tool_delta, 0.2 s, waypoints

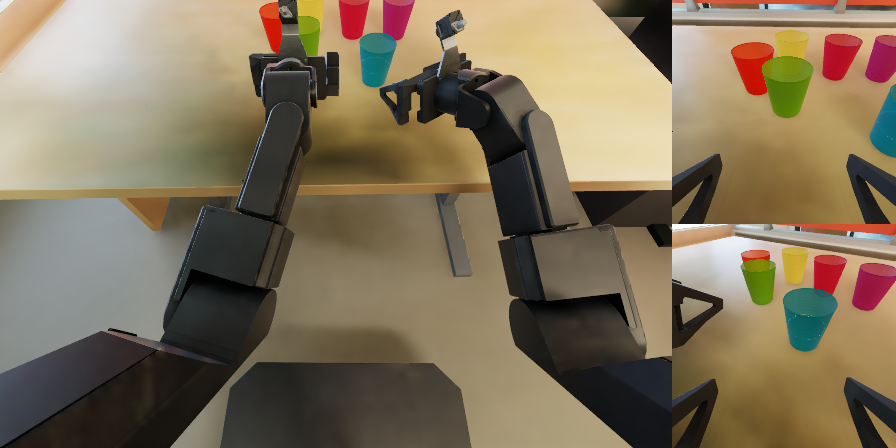R 126 329 482, -53 34 77, 82 0 57, 99. L -69 332 532, -3 35 93, 100 0 3, 99. Base. Camera 414, 0 86 51, 100 0 0

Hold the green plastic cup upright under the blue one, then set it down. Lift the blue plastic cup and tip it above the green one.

R500500500500500500500 L500500500 B510500500
